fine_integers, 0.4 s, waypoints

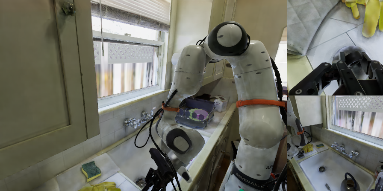R 299 284 51, 32 62 -72, 89 -46 1, 32. Camera 14 626 626, 65 -71 -29, -73 -68 3
29903,28361,5115,-22187,-13605,-9032,3218

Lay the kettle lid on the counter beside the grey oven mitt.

30524,29533,4858,-22066,-13435,-9126,0
